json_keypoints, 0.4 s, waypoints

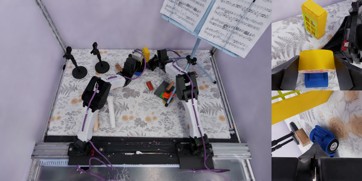R 589 -27 41, 54 60 -59, -40 -43 -81, 0. L 558 1 109, 88 -39 -26, -41 -91 -1, 62. Camera -172 11 989, 50 1 -87, 1 -100 -1
{"right": {"points": [524.6, -100.0, 112.0, 593.1, -23.2, 49.5, 585.1, -31.8, 33.3]}, "left": {"points": [451.6, 48.3, 140.0, 540.9, -36.2, 108.8, 574.3, 38.9, 109.2]}}

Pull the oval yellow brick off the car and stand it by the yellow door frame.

{"right": {"points": [525.6, -104.8, 106.3, 594.1, -29.9, 41.5, 585.8, -38.7, 25.6]}, "left": {"points": [451.4, 48.0, 130.3, 548.4, -17.2, 96.4, 565.0, 20.0, 96.6]}}
